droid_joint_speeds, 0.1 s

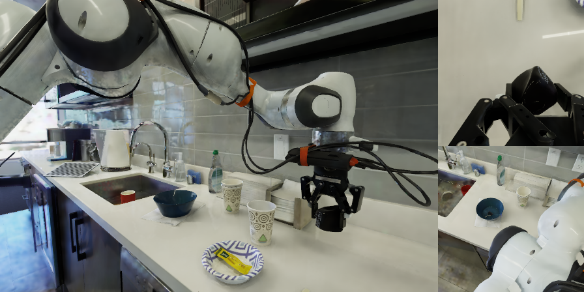R joints -13 36 -15 -77 9 112 -19, 660 -290 127, -1 -1 -100, 15 99 -1, 59. Camera 107 -435 359, 73 67 -10, 68 -74 0

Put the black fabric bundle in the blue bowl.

[0.19, -0.22, 0.01, -0.22, -0.04, 0.01, 0.24, 0.77]
